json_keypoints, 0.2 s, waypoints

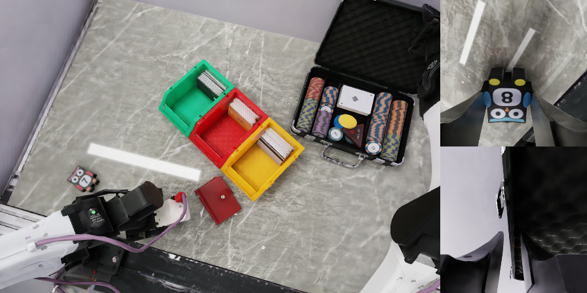R 707 -325 230, 96 -8 -26, -26 2 -97, 24. L 118 180 18, 14 -29 -95, -89 -46 1, 53. Camera 143 -4 766, 26 7 -96, 27 -96 0
{"right": {"points": [591.1, -315.5, 261.2, 712.2, -325.8, 251.5, 701.1, -324.9, 209.3]}, "left": {"points": [100.3, 214.5, 131.6, 85.0, 163.0, 18.2, 150.0, 196.9, 17.7]}}

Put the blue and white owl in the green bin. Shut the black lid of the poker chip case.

{"right": {"points": [591.0, -313.7, 261.1, 709.0, -323.8, 239.0, 703.7, -323.4, 219.8]}, "left": {"points": [100.4, 214.5, 131.6, 103.0, 172.2, 18.1, 132.2, 187.4, 17.9]}}
